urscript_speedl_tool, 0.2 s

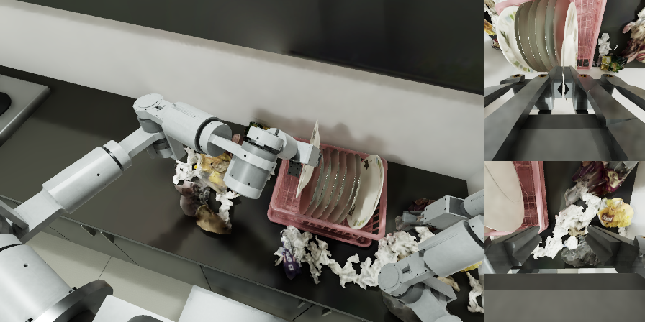R 484 768 288, 5 99 15, 95 0 -32, 67. L 177 644 442, 41 80 44, -87 19 45, 2. Camera 981, 0 83 56, 100 0 0

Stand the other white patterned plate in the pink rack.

speedl(in_tool([0.000, 0.000, 0.000, 0.00, 0.00, 0.00]), a=5) # right
rq_move(20) # right
speedl(in_tool([0.027, -0.002, 0.047, 0.00, 0.00, 0.00]), a=5) # left
rq_move(255) # left
